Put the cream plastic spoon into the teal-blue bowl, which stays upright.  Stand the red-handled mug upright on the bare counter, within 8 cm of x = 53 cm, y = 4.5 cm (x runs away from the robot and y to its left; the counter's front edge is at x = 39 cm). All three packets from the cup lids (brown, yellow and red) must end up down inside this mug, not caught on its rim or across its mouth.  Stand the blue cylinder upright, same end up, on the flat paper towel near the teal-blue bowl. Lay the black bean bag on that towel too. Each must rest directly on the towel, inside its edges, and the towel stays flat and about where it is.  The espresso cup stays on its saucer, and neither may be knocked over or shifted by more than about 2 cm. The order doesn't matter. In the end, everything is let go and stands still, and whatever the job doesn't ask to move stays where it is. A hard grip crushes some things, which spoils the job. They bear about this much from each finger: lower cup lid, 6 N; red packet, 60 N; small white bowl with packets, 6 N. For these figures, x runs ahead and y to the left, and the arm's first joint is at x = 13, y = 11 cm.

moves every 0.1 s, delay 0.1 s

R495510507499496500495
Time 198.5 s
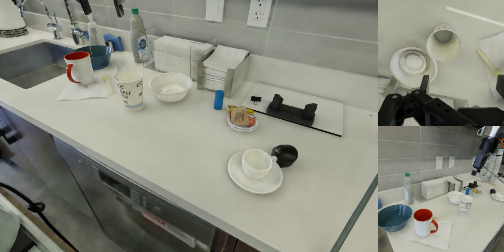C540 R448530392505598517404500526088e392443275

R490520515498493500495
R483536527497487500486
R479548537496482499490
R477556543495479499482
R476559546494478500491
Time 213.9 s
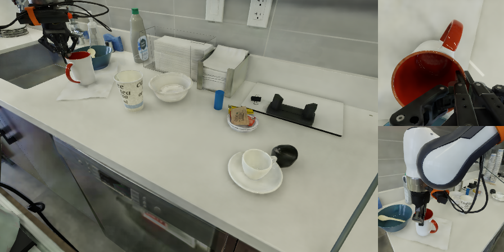C540 R386577438500600499403500475006e399454334

R498461500
R498469498
R497479497
R497485496
R496487497
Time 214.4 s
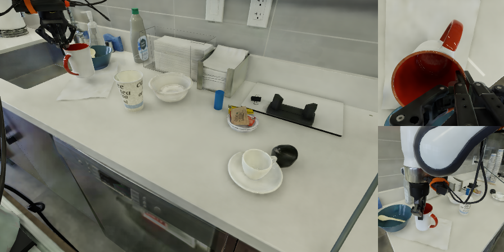C540 R386570439501600499403501475006e398453332

R496487497
R497488497
R499490497
R500494497
R501499497
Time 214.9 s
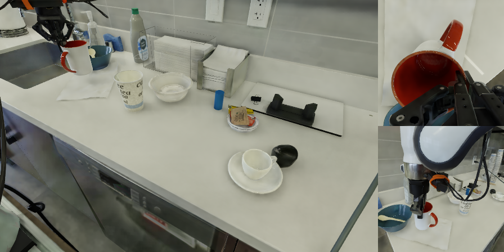C540 R385566439500600500403500476006e398452330

R501502498
R501503498
R501502500
hold
R501500502
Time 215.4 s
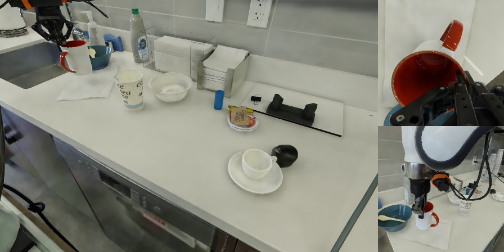C540 R385566438500600499403500475006e398451329

R500500502
R500500502
R499500502
R499500502
R500500502
R500500502
R500500502
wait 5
R508499487
R517498474500502500493
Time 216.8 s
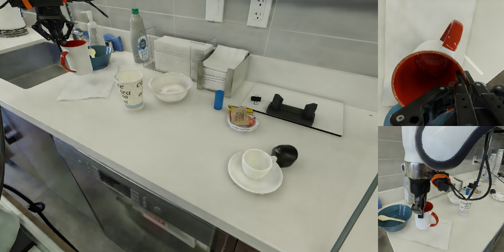C540 R385566438500600500403500475006e399451327

R528496454500503500493
R535494439500504500493
R538493428501504500493
R537492422501504499493
R534494419501504499493
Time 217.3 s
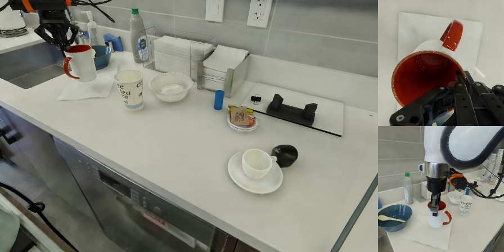C540 R396566423499600498402499479006e399446317

R531495419501504499493
R530496420502504500493
R530496421502504500493
R531496422502504500493
R532495424503504500493
